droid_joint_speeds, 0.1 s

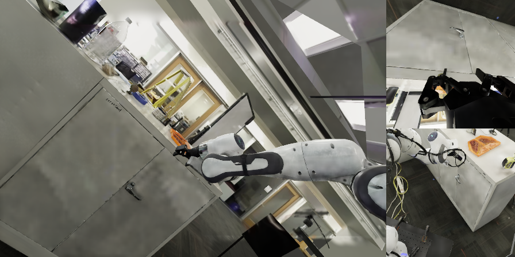R joints 14 38 -27 -105 -6 175 32, 773 -150 -15, 54 -31 -79, 49 87 -1, 88. Camera 359 524 189, 60 -80 -6, -52 -44 73

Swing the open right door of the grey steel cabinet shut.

done
